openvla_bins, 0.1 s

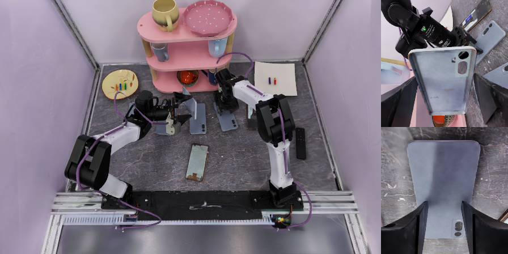R 167 -75 1116, -3 20 98, 97 -21 7, 47. L -4 -80 929, 99 -7 15, -2 84 54, 80. Camera 989, -4 -46 -89

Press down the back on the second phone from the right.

128 128 128 128 128 128 140 130 134 125 140 134 133 200
